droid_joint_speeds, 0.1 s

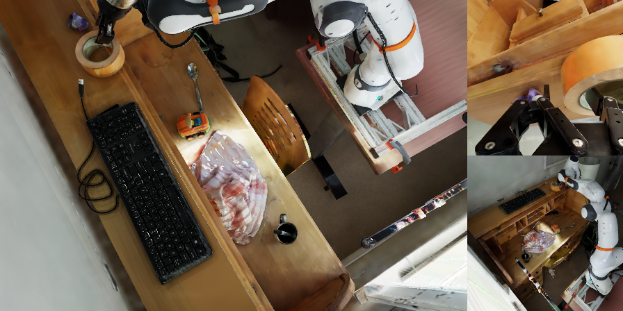R joints -26 36 1 -55 0 124 -2, 778 -360 466, 49 -22 -84, 40 91 0, 52. Camera 759 337 1335, -15 -25 -96, -88 47 1

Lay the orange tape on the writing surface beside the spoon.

[0.00, -0.01, 0.01, -0.09, 0.00, 0.10, 0.00, 0.41]
